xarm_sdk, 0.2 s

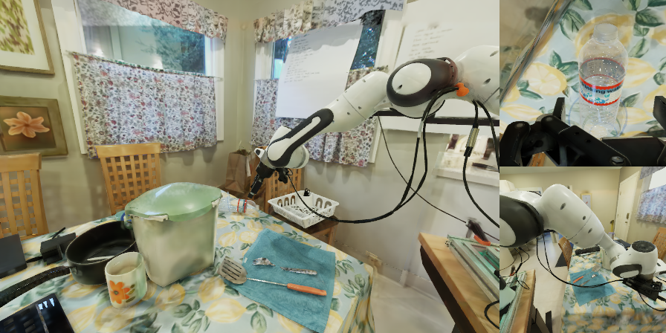R 782 -271 109, 45 2 -89, -25 96 -11, 84. Camera 454 524 481, 38 -88 -27, -92 -40 4
arm.set_servo_cartesian([781.8, -270.8, 109.0, -173.2, 25.7, -162.2])
arm.set_gripper_position(848)

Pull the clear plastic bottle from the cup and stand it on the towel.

arm.set_servo_cartesian([782.3, -271.9, 105.9, -173.6, 25.8, -162.3])
arm.set_gripper_position(850)
